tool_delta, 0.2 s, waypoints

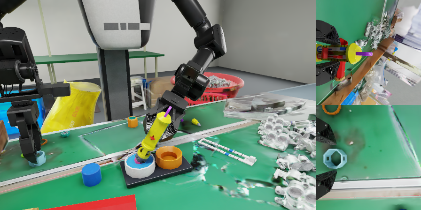R -376 339 497, 0 100 0, 35 0 -94, 56. L -12 236 428, -37 23 -90, -85 -46 24, 33. Camera 366, -1 34 94, 100 2 0

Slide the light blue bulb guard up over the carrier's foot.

R499502503499501499494 L500500500500500499484
